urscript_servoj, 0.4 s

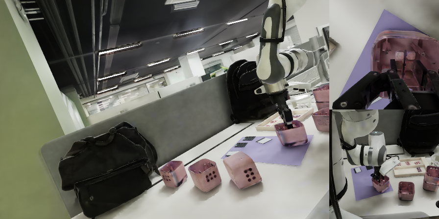R joints -24 15 12 -147 -5 162 -54, 440 -81 82, 0 0 -100, -73 68 0, 28. Camera -83 600 399, 95 -30 -7, -31 -88 -36
servoj([-0.4125, 0.2592, 0.2140, -2.5638, -0.0913, 2.8232, -0.9491])
rq_move(169)

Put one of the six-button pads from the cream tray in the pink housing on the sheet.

servoj([-0.3788, 0.3170, 0.1802, -2.5536, -0.1238, 2.8681, -0.8996])
rq_move(254)
